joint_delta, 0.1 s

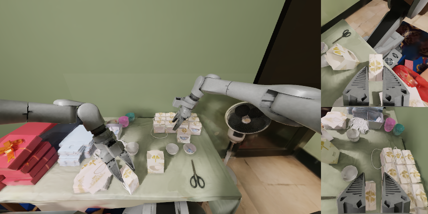R joints 11 -36 -84 -73 22 -31 65, 501 -70 133, 14 40 -91, 99 -3 14, 69. L joints -44 77 138 -118 -13 -13 -61, 192 184 77, -17 -39 -91, -75 65 -13, 56. Base. Camera -127 24 599, 89 0 -46, 0 -100 0

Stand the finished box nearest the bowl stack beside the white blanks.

R501500499500501500499501 L499500501501500499500499 B500500500
